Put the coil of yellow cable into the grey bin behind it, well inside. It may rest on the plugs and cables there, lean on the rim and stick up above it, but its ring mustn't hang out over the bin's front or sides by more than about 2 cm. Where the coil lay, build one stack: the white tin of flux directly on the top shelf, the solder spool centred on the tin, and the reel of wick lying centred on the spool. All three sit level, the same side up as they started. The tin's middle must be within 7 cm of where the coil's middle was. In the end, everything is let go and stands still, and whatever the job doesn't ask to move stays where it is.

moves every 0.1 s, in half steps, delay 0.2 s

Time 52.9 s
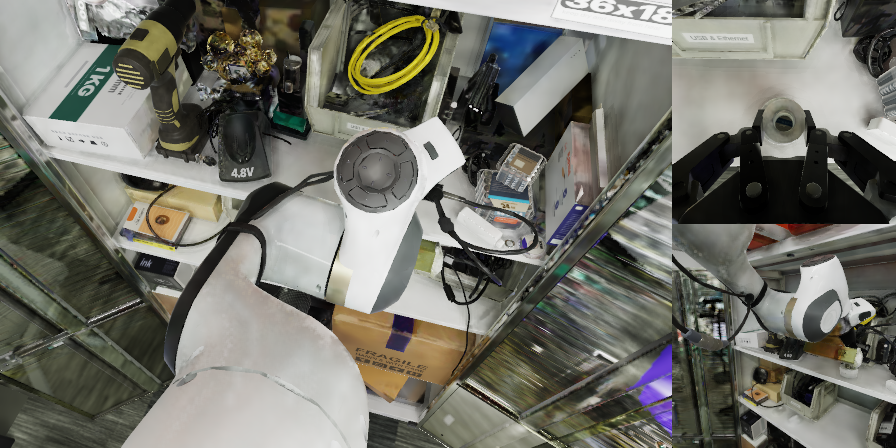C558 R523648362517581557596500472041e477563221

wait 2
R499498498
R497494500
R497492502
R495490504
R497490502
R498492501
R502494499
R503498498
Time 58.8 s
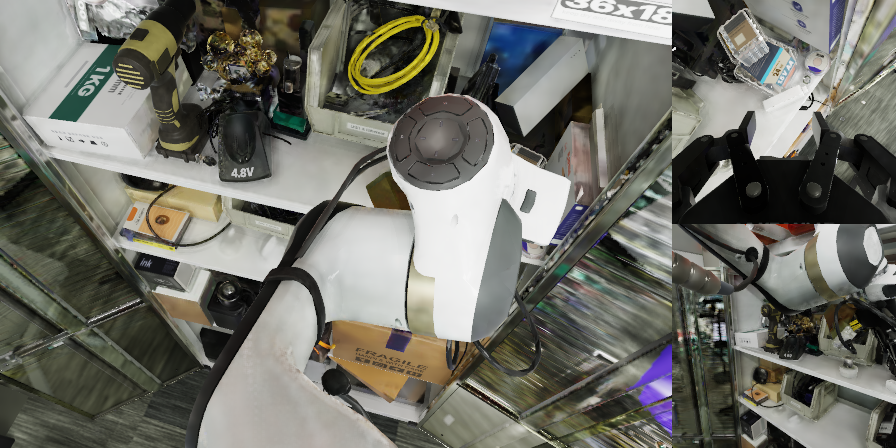C558 R551632337538584538533526409062e477558207

R579552488500546507500
R567556502499534506500
R553556510498524501500
R543548513498518501500
R537538515500514500500
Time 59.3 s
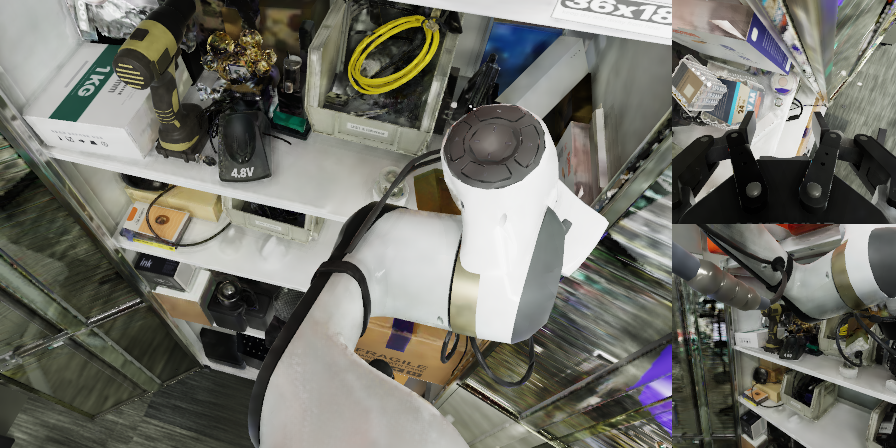C558 R563639333540587529507529405062e481560212

R531530514502510499500
R527524515503508498500
R524522515503508498500
R521522514502508499500
R521522514502506499500
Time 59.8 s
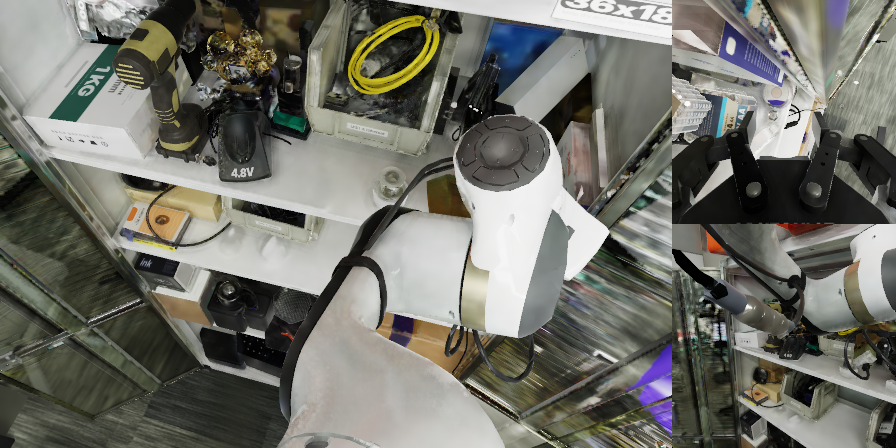C558 R568646334541587527503528404062e483563217

R521522514502506499500
R517518512504506499500
R514512512504506499500
R512508509504506499500
R510506507
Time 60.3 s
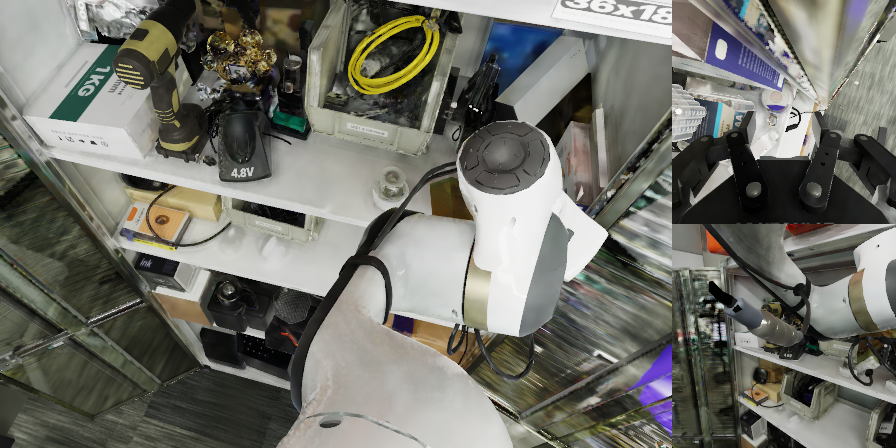C558 R569649335541587526502528404062e484564219

R510506507
R509506506
R508506507
R505504506
R502502506
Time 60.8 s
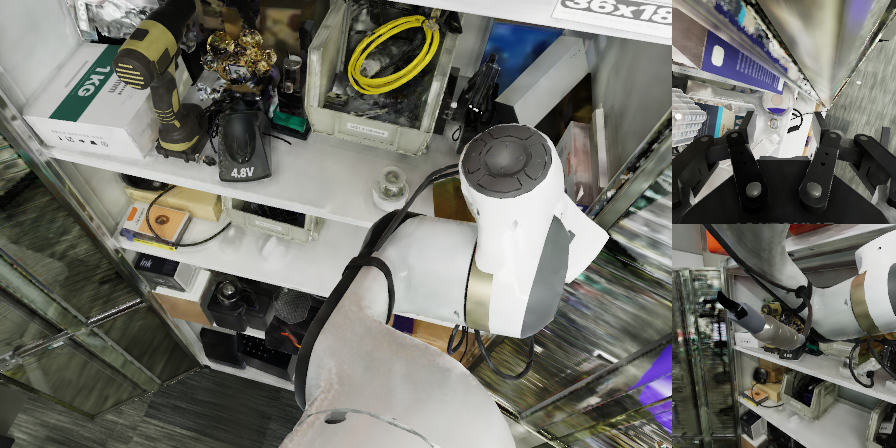C558 R570649335541587527501529404062e484564220

hold
hold
hold
hold
R499500496
